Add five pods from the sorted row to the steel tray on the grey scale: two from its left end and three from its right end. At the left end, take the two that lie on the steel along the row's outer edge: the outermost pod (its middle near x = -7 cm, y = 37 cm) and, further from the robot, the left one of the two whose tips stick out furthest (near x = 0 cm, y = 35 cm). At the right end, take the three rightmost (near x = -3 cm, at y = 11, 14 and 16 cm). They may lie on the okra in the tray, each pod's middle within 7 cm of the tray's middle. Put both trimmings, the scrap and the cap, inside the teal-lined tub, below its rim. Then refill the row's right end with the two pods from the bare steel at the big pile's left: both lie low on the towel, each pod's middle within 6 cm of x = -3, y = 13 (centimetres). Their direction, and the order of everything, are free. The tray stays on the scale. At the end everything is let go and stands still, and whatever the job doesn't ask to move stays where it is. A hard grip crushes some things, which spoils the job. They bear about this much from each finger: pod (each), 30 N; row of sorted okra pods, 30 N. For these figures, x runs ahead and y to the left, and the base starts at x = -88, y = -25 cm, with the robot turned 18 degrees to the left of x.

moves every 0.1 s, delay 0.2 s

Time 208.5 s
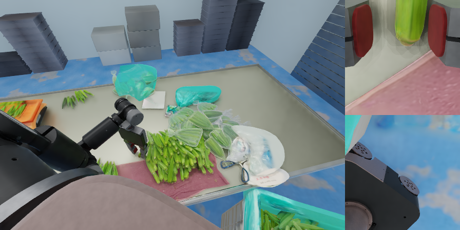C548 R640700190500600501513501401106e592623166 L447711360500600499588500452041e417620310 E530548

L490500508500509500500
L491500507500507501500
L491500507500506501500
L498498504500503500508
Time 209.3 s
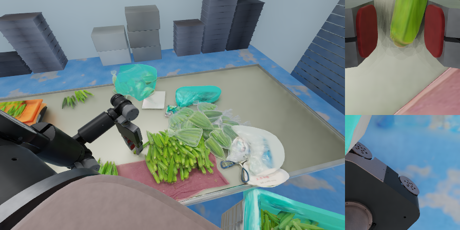C548 R640700190500600501513501401106e592623166 L443711365499600499580500440048e414617314 E530548

L502500500
hold
L500500500500500500508
hold
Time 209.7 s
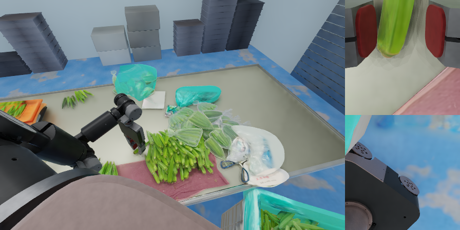C548 R640700190500600501513501401106e592623166 L445711365499600500579500439052e415617315 E530548

hold
L500500501500500500505
L500500500500500500506
hold
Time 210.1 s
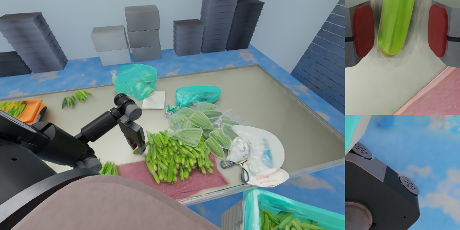C548 R640700190500600501513501401106e592623166 L445711365499600499579500439052e415617315 E530548

hold
L500500500500500500508
hold
hold
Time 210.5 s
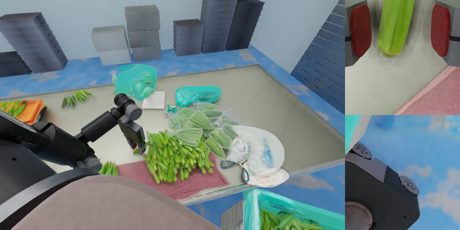C548 R640700190500600501513501401106e592623166 L445711365499600500579500439051e415617315 E530548

L500500500500500500505
L500500500500500500507
hold
hold
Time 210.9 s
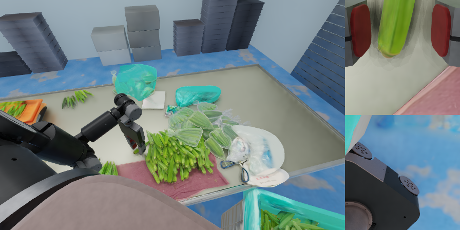C548 R640700190500600501513501401106e592623166 L445711365499600500579500439048e415617315 E530548

L500500500500500500508
hold
L498500502500504500500
L496499503500509500500
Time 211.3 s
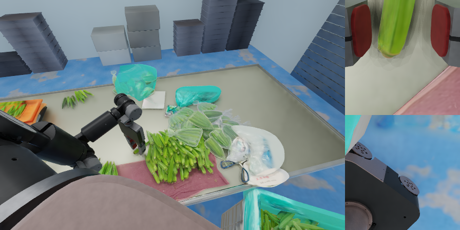C548 R640700190500600501513501401106e592623166 L445711365499600500579500439044e415617315 E530548

L494501503500511500509
L494503503500511500500
L497507502500506500500
L499510500500501500506
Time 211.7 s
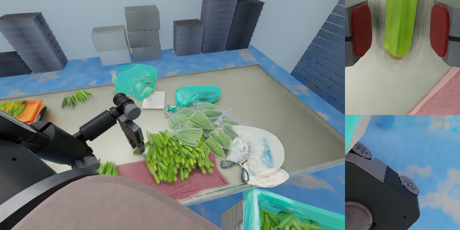C548 R640700190500600501513501401106e592623166 L444711367500600500569500428045e413616316 E530548

L499507499500500500485
L500504500500500500479
L500504500
L500504500
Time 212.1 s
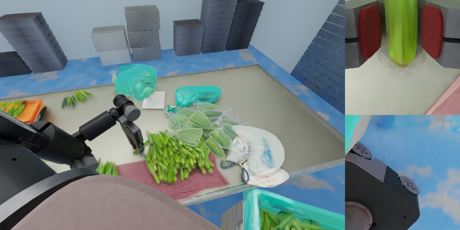C548 R640700190500600501513501401106e592623166 L444714367500600500569500427026e412616316 E530548

L500503500500500500496
L499503500
L499502500
L500502500
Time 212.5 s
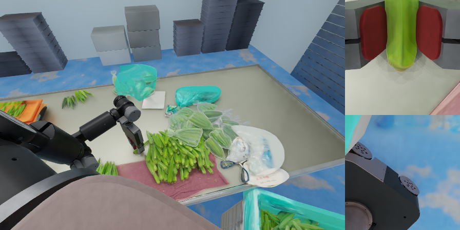C548 R640700190500600501513501401106e592623166 L444715367500600500569500427014e412616316 E530548

hold
hold
hold
hold
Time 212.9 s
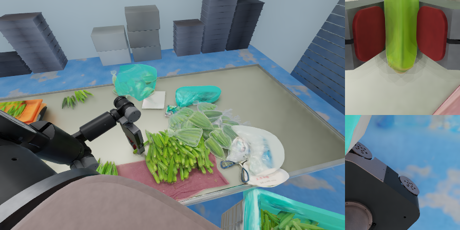C548 R640700190500600501513501401106e592623166 L444716367500600500569500428019e413616317 E530548

L498497499498500502500
L497495497496500504500
L493496493498500503500
L490497490
L487499486
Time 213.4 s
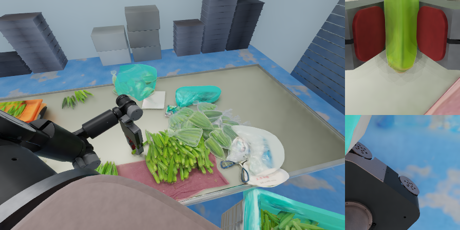C548 R640700190500600501512501401106e592623166 L442714366496600497568500427019e413616318 E530548

L487499487
L486499487
L486498487
L488491489
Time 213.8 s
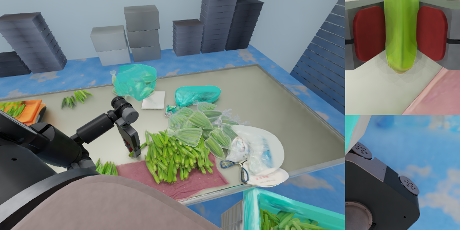C548 R640700190500600501513501401106e592623166 L437714360497600497569500427019e409618313 E530548

L489484490
L494480489501496499500
L497477488502491498500
L499483490502490497500
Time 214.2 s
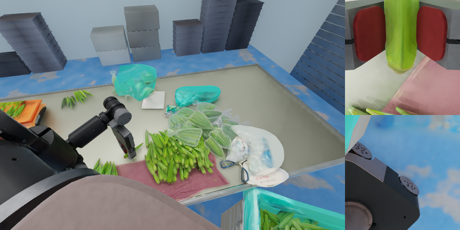C548 R640700190500600501513501401106e592623166 L432707355497600497570501429019e406620309 E530548

L501489492502492498500
L500495495501496499500
hold
hold
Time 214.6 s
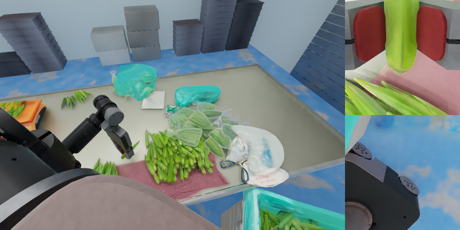C548 R640700190500600501513501401106e592623166 L432702352499600500578501437019e405621304 E530548

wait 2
L502501494500493500500
L503502487499487500500
L505503479499482500500
L506503476499478500500
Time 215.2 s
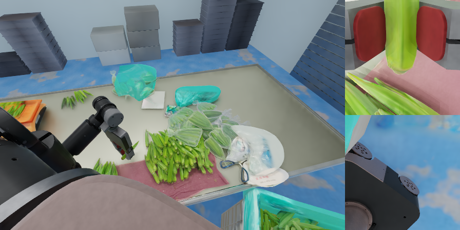C548 R640700190500600501513501401106e592623166 L433702350500600499583500445019e407623301 E530548

L506504473498478500500
L506504473498477500500
L507503474499477500500e525505470
L507503474499477500500e527503469
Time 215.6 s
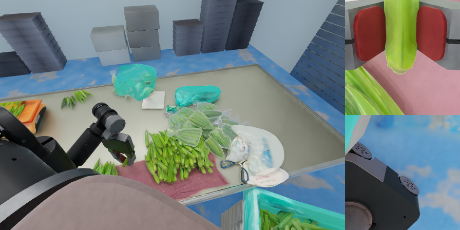C548 R640700190500600500513501401106e592623166 L434704339500600498597500476019e414625291 E530548

L507504473498477500500
L506504473498477500500
L506505474499477500500
L507506474499477500500
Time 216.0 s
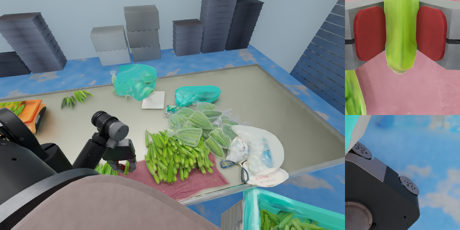C548 R640700190500600500513501401106e592623166 L437705328500600496599500511019e423626279 E530548

L505508478499485499500
L503510484499494500500
L503513486
L503514488
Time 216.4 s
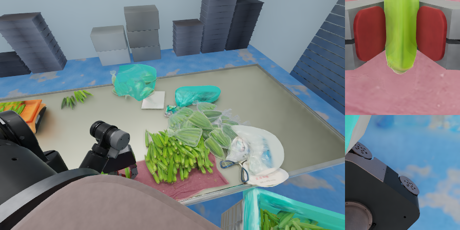C548 R640700190500600500513501401106e592623166 L439708320501600496594500534019e427625269 E530548

L502513489
L502511491e485501493
L501506495e486502497
hold
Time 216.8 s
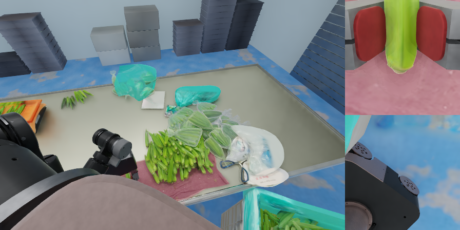C548 R640700190500600500512501401106e592623166 L441714315502600495594500535019e426624264 E530548

hold
hold
L500499500500500500512
L500498500500500500512
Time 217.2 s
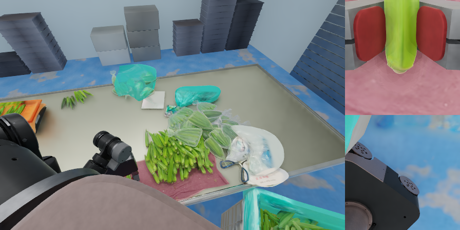C548 R640700190500600500513501401106e592623166 L441714315502600495594500534019e423624264 E530548

L500497501500500500513
L500497500500500500510
Le493501501
L500500500500500500505e492501501
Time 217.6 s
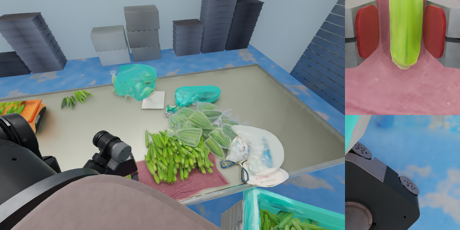C548 R640700190500600500513501401106e592623166 L440714314501600494594501534034e423624264 E530548

hold
hold
L500500500500500500506
L500500500500500500508
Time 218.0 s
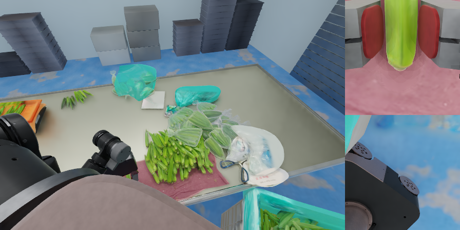C548 R640700190500600500513501401106e592623166 L441713315502600495594500534033e422625265 E530548

hold
hold
L500500500500500500508
hold
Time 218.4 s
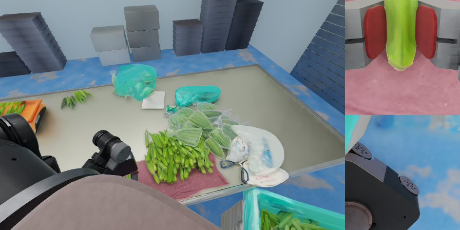C548 R640700190500600500513501401106e592623166 L441713315502600495594500534041e422625265 E530548

hold
L500500500500500500505
L500500500500500500508
hold
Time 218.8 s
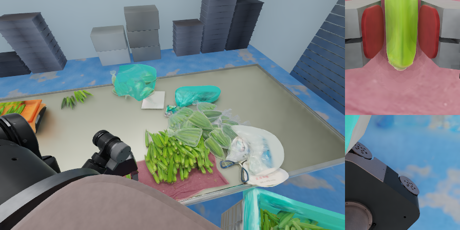C548 R640700190500600500513501401106e592623166 L441713315502600495594500534041e422625265 E530548

hold
L500500500500500500510
L500491500499500499500
L500483500497500498500
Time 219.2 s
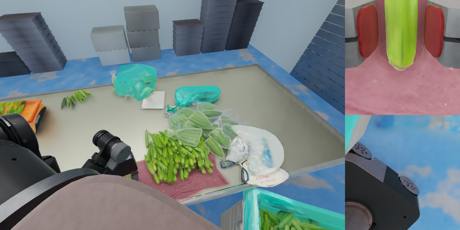C548 R640700190500600500513501401106e592623166 L441713315502600495594500534040e422625266 E530548

L495477515497500498506
L490473529498500499509
L488476543
L486480553
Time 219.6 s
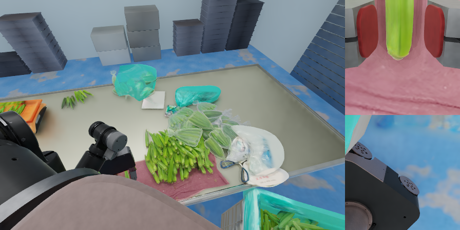C548 R640700190500600500513501401106e592623166 L438704319503599490594500534037e423625276 E530548

L491485554503499501514
L499490551505498502500e510491535
L505495549505498502505e512491529
L509497549505499502511
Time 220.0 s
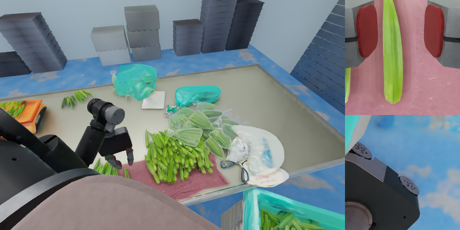C548 R640700190500600500513501401106e592623166 L434698341501600493594501535030e424624296 E530548

L510497549506499502500
L510497549506499502505
L510497549505499503512
L509497549506499503500
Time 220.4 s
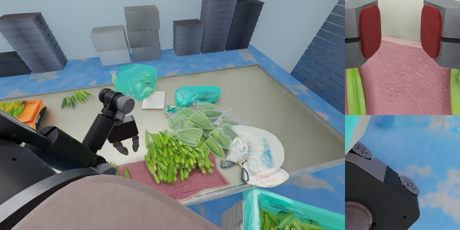C548 R640700190500600500513501401106e592623166 L439697362499600501593500537048e428619307 E530548

L509498547506499502500
L510498548505499502506
L509497547505498503514
L509497549506498503500
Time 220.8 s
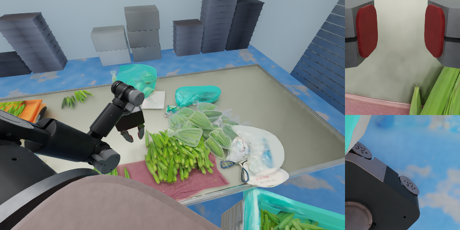C548 R640700190500600500513501401106e592623166 L443697382495599510592501539054e430613318 E530548

L508497542505499502500
L507497536504500502509
L505498525503500501507
L503498517
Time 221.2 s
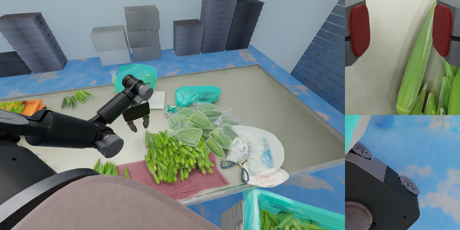C548 R640700190500600500513501401106e592623166 L447696401492598517591501540058e432605327 E530548

L501500508
L500499502501500501508
hold
hold
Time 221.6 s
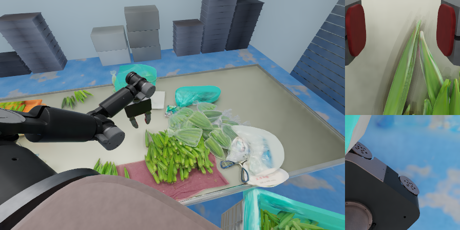C548 R640700190500600500513501401106e592623166 L447695406491598519591500541058e433601331 E530548

L501500500500500499506
hold
hold
hold
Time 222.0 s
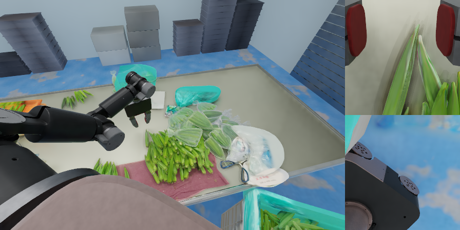C548 R640700190500600500513501401106e592623166 L447695406491598520591500541053e433601330 E530548

L500500500500500500508
hold
hold
L500500500500500500506
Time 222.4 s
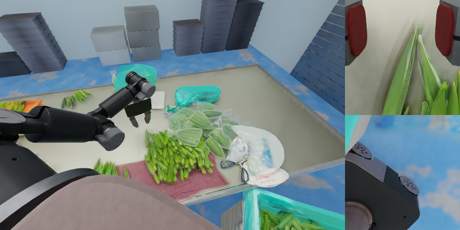C548 R640700190500600500513501401106e592623166 L447695406491598520591500541050e433601330 E530548

L500500500500500500506
hold
hold
L500500500500500500507
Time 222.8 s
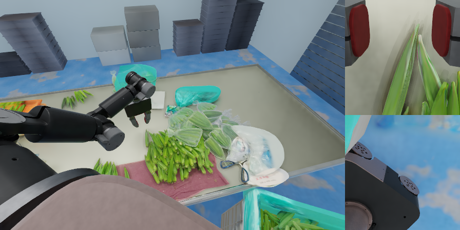C548 R640700190500600500513501401106e592623166 L447695406491598520591500541055e433601330 E530548

hold
hold
L500500500500500500506
L500500500500500500506
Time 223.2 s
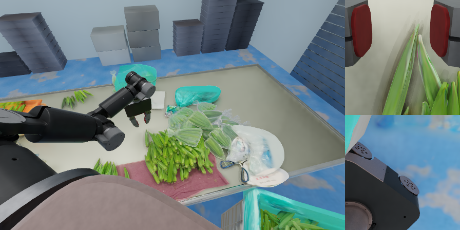C548 R640700190500600500513501401106e592623166 L447695406491598520591500541055e433601330 E530548

hold
hold
L499500500500500500509
hold
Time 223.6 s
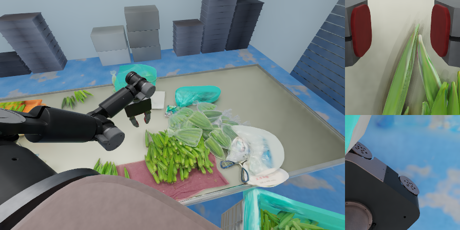C548 R640700190500600500513501401106e592623166 L447695406491598520591500541060e433601330 E530548

hold
L500500500500500500506
hold
hold
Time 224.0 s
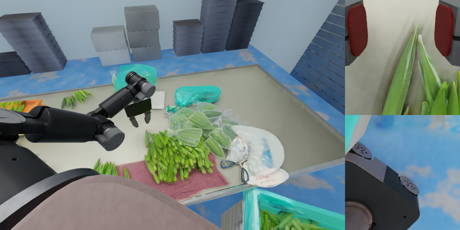C548 R640700190500600500513501401106e592623166 L447695406491598520591500541059e433601330 E530548

hold
L500500500499500500509
hold
hold
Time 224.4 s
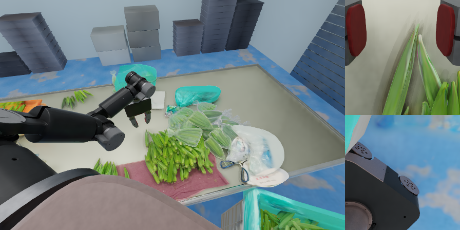C548 R640700190500600500513501401106e592623166 L447696405491598518591501541059e433601330 E530548

L500500500500500500505
L500500500500500500506
hold
hold
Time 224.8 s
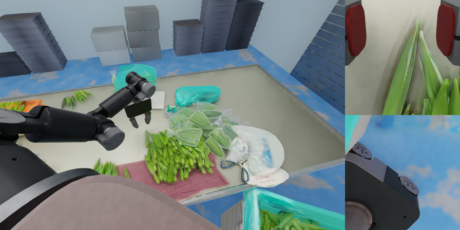C548 R640700190500600500513501401106e592623166 L448695405491598518591500541056e433601331 E530548

L500500500500500500508
hold
hold
L500500500500500500505
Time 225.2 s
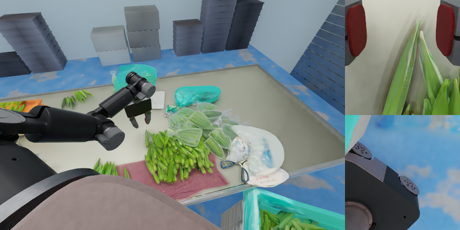C548 R640700190500600500513501401106e592623166 L447695405491598518591500541051e433601331 E530548

L500500500500500500507
hold
hold
L500500500500500500509
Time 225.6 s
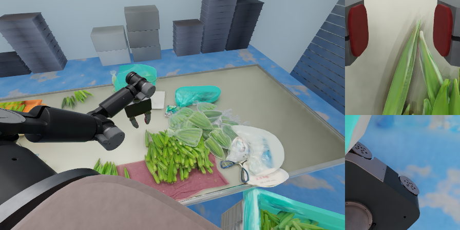C548 R640700190500600500513501401106e592623166 L447695405491598518591500541055e433601331 E530548

hold
hold
L500500500500500500505
L500500500500500500506
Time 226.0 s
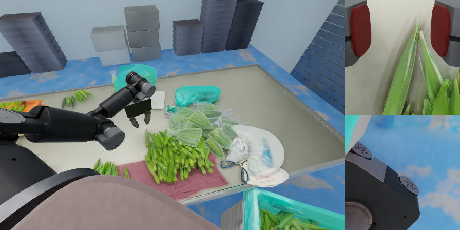C548 R640700190500600500513501401106e592623166 L447695405491598518591500541054e433601331 E530548

hold
hold
L501500500500500500509
hold
